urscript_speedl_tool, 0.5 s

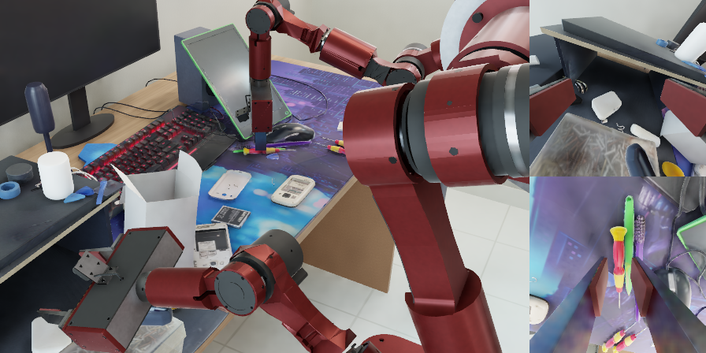R -8 683 1272, 0 100 6, -6 -6 100, 24. L -259 570 651, -81 38 45, 36 -28 89, 92. Camera 716, 0 52 85, 100 0 0

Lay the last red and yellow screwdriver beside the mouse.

speedl(in_tool([0.003, 0.001, 0.010, -0.08, 0.01, -0.03]), a=5) # right
rq_move(192) # right
speedl(in_tool([0.000, 0.000, 0.000, 0.00, 0.00, 0.00]), a=5) # left
rq_move(1) # left
